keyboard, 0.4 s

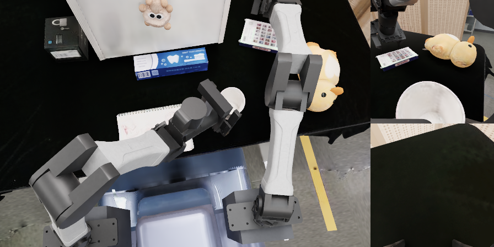R 272 804 666, 20 68 70, 96 -1 -26, 74. L 113 750 302, 77 28 57, 59 -1 -80, 66. Camera 830, -2 95 32, 100 2 0

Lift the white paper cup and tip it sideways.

L> a1 x2
